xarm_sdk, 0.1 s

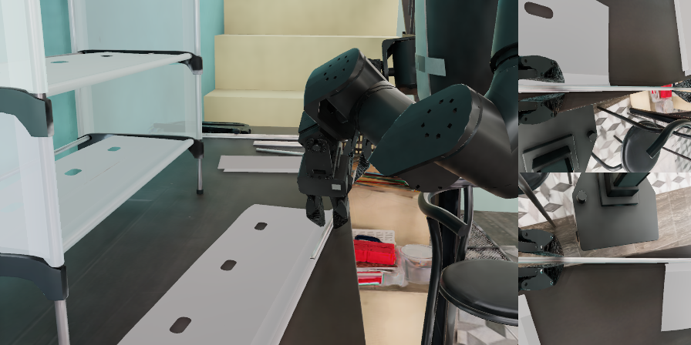R 171 -362 15, 15 35 -92, 98 -16 10, 9. L 228 -38 14, -9 -56 -82, -99 16 0, 15. Camera 246 951 377, 11 -96 -26, -99 -12 1
right.set_servo_cartesian([170.7, -362.4, 15.5, 173.6, -21.5, 82.9])
right.set_gripper_position(86)
left.set_servo_cartesian([228.1, -37.6, 14.1, 180.0, -34.9, -99.1])
left.set_gripper_position(142)

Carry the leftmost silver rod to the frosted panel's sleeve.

right.set_servo_cartesian([173.7, -346.4, 16.6, 173.5, -21.8, 83.3])
right.set_gripper_position(0)
left.set_servo_cartesian([228.1, -37.4, 14.1, 180.0, -34.9, -99.1])
left.set_gripper_position(0)
